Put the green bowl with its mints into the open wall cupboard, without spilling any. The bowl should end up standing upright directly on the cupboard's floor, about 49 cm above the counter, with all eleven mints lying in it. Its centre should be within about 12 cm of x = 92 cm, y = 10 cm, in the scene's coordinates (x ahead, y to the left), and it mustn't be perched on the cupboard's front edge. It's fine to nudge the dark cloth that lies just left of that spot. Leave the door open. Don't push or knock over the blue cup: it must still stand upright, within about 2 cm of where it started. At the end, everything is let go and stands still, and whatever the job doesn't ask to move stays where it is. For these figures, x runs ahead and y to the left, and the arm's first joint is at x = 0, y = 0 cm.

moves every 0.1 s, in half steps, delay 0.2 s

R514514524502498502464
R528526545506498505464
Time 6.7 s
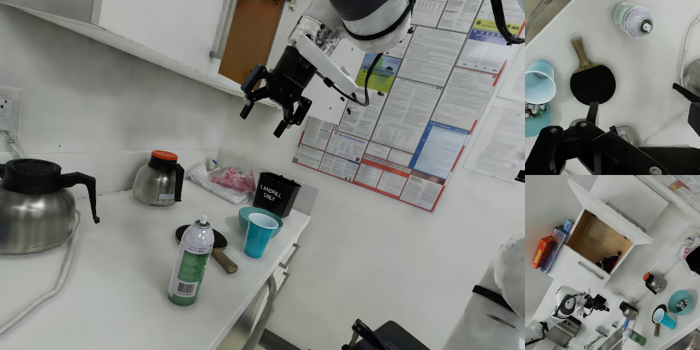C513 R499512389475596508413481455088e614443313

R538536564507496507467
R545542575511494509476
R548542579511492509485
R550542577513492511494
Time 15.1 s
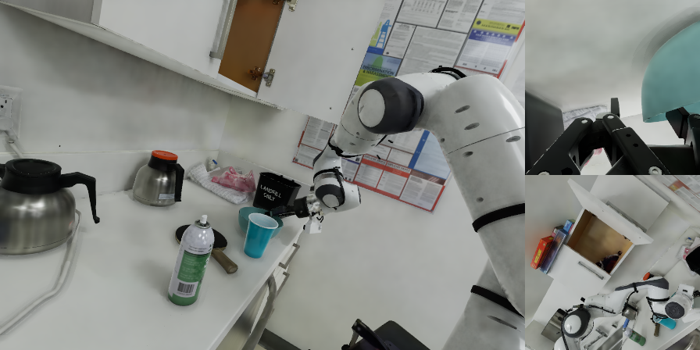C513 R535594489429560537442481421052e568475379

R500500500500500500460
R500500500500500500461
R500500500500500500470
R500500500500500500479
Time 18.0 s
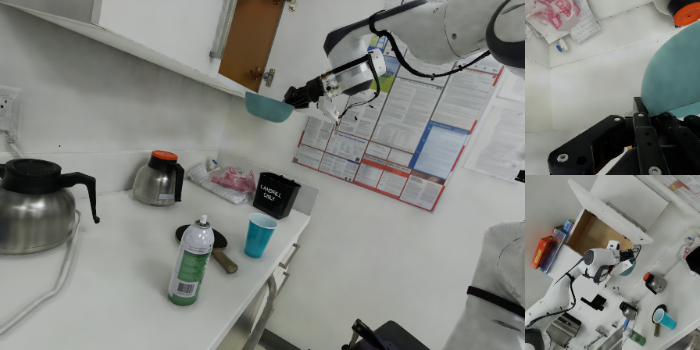C513 R512489490433559545435484426006e592447349

R488374479492502501495
R494420483492500499495
R497464486490500497495
R503498490490502495495
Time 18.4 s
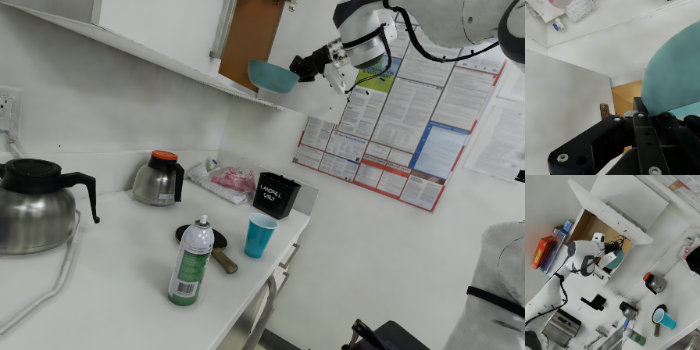C513 R509466488433557547434483427006e594446348

R507514495490502495495
R507516495490502495495
R505516494490502497495
R502510496494502497495
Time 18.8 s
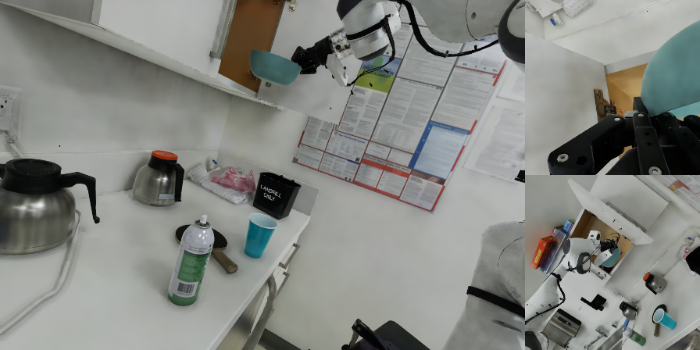C513 R509462487433558546434482427006e595446348

R500506498
R496502498
R496500498
hold
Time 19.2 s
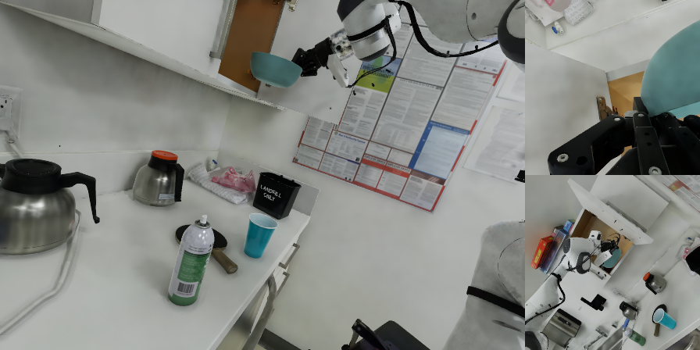C513 R510464487434560545433481428006e595446348

hold
hold
hold
hold
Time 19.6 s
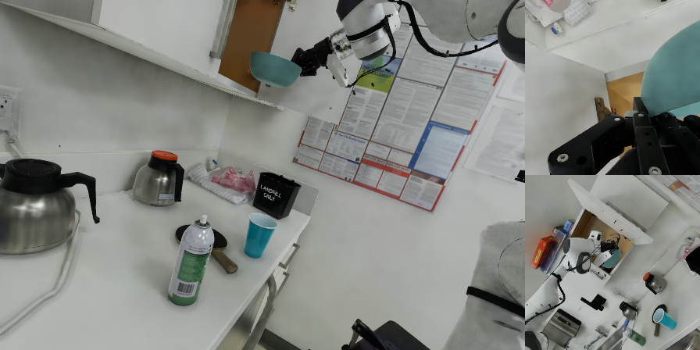C513 R509464486434560545433481428006e594446348

hold
R473502511500508500495
R443502522500516500495
R437502526500518500495
R422502536502526500495
R417502544504534500495
R429500541504532500495
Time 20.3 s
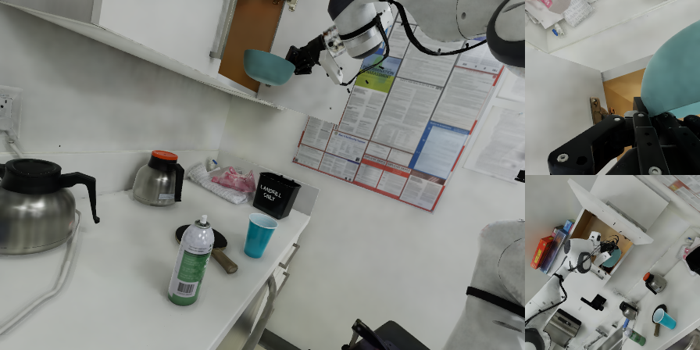C513 R503464487437561547429480432006e590447349

R425500543504534500495
R425498549504536500495
R437496546506534503495
R431496549506530503495
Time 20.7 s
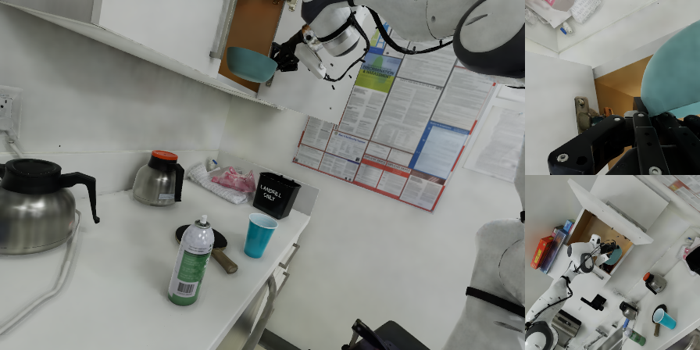C513 R492465491445562556420480444006e580451352

R424496553506528501495
R428496553506526501495
R432504551504518498495
R443508548504512498495
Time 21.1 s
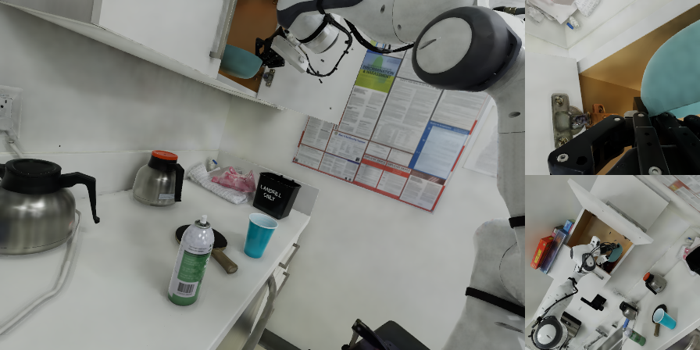C513 R480465495453561564413480455006e570458356

R459510550502508498495
R471508547
R482504540
R487508533
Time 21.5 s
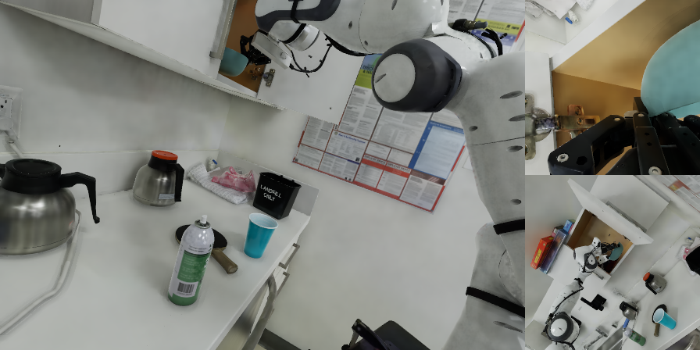C513 R470466498458561567410482460006e561467362

R491512527
R496516524497498506495
R498518520497498506495
R500518520497498508495
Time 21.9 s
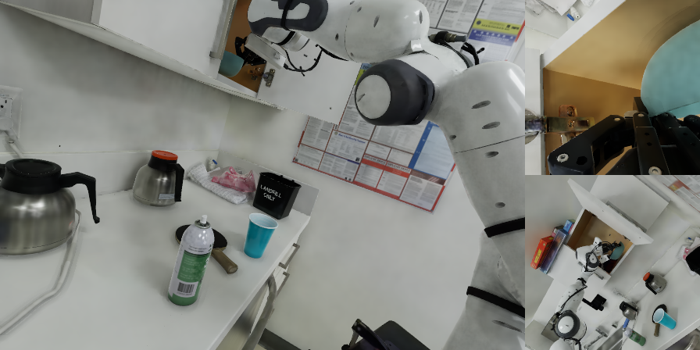C513 R467468501460561569409484461006e559472366

R498518520497498508495
R500512520497498508495
R502510520497498508495
R504510521499498508495
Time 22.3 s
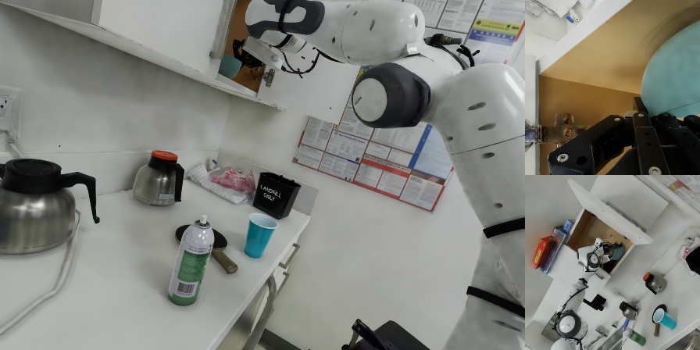C513 R466470501460561568409484461006e558473367

R504510519499498506495
R504508519499498506495
R504508519499498506495
R506508519
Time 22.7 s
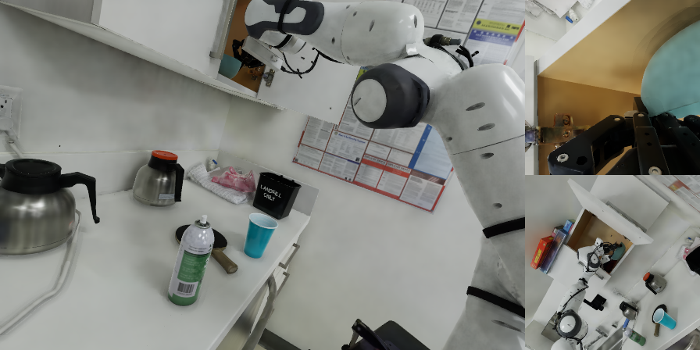C513 R466470501460561568409484461006e558473367

R505504515
R503502506
hold
hold
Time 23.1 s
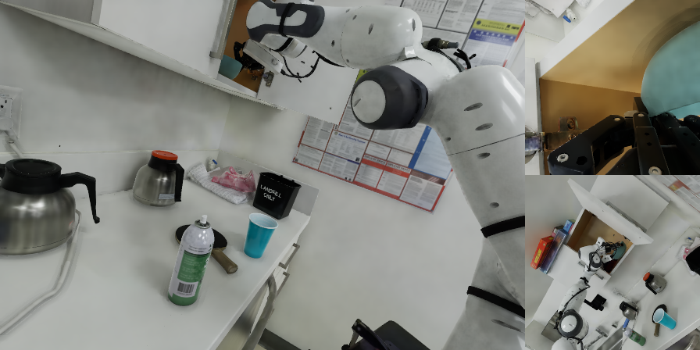C513 R467471504458560568410481461006e559474368

R498502498
R498502498
hold
hold
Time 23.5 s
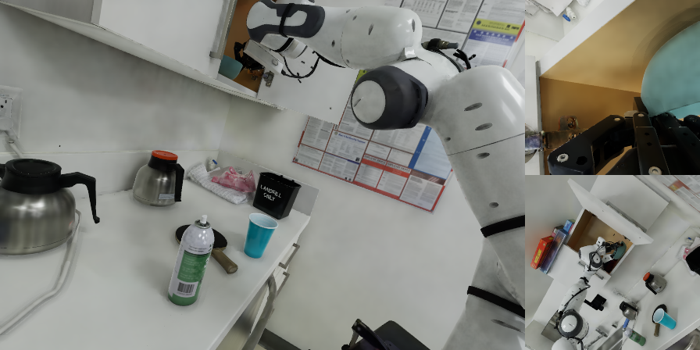C513 R467471504458560568410481461006e559474369

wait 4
R498502498498500500540
R498502498498500500540
R500500498498500500540
R504498498498502500535
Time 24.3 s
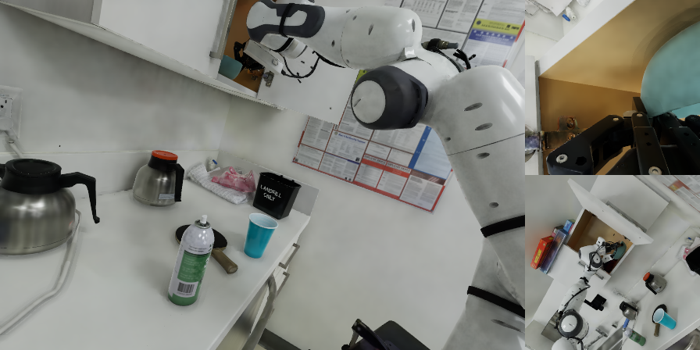C513 R466471503457560568410481460017e559474369

R506494499500502500527
R506494499500502500518
R514478485500502500510
R523460472
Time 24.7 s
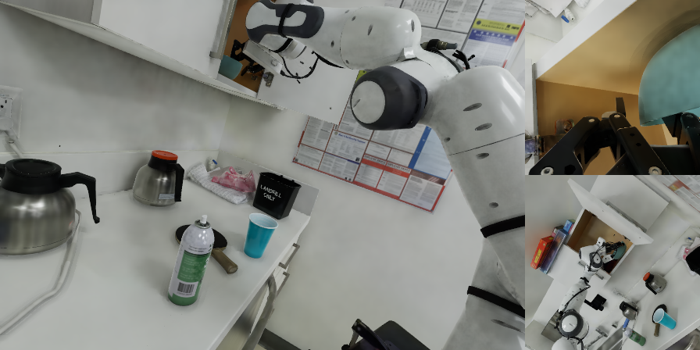C513 R466472503457560568410481460046e559474369

R537436450
R547420430
R559416414
R566420406492502497500
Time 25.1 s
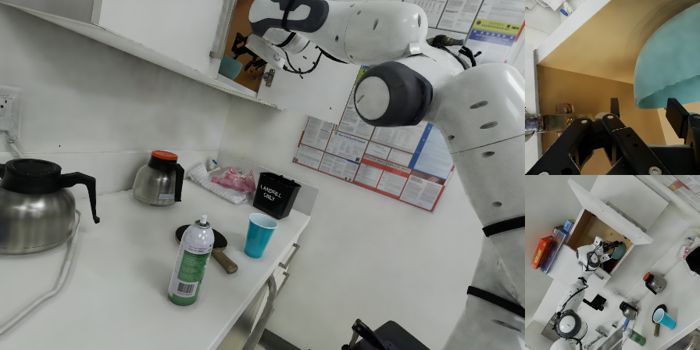C513 R467464501457558569410481460052e560471366

R570426405490502499500
R570432405490502499500
R568438408490502499500
R563442410490502499500
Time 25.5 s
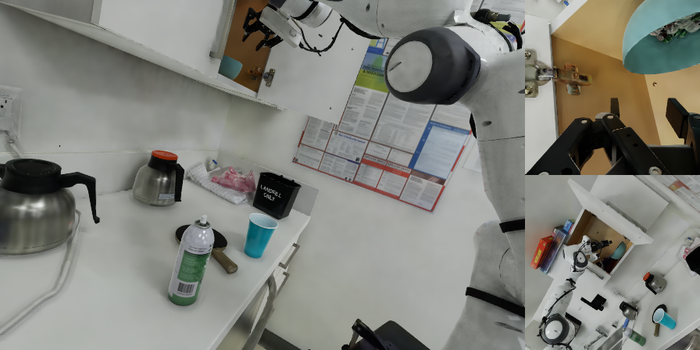C513 R474447490457557570410483459052e565461357

R547470434492502501500
R532498459492502501500
R520520480492502499500
R513530491494504499500
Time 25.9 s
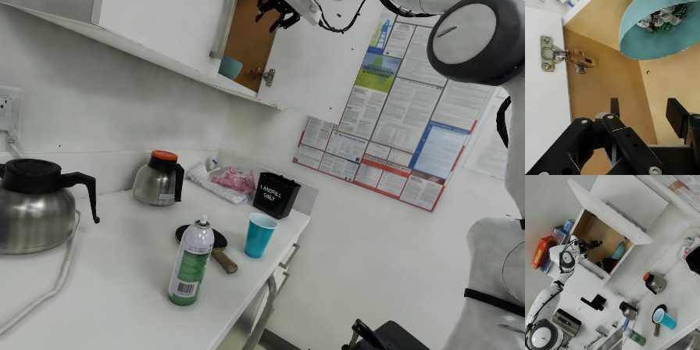C513 R481435479457558569411482459052e573454350

R511526493496504500500
R509522493
R507514493
R506510497
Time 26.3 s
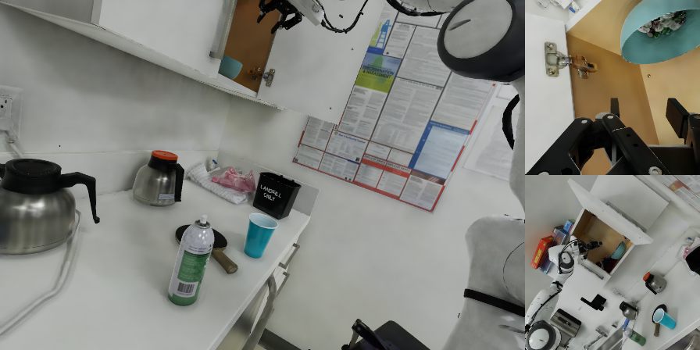C513 R482436478458560568410482460052e575452349

R504504500
hold
hold
hold
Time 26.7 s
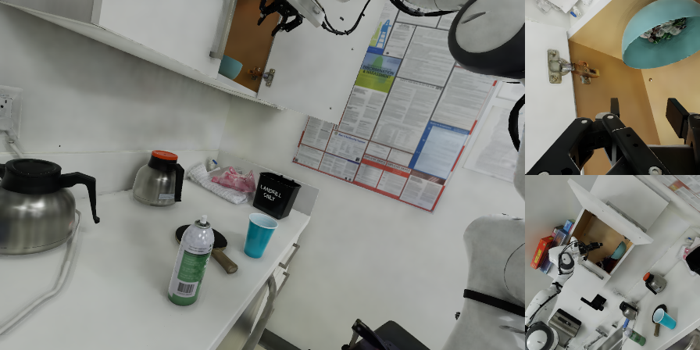C513 R483438477458560568410481461052e576451348

hold
hold
hold
hold
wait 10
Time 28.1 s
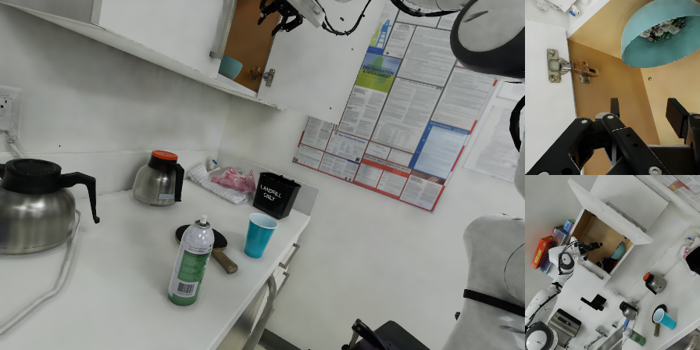C513 R483438477457560568410481461052e577451347

done
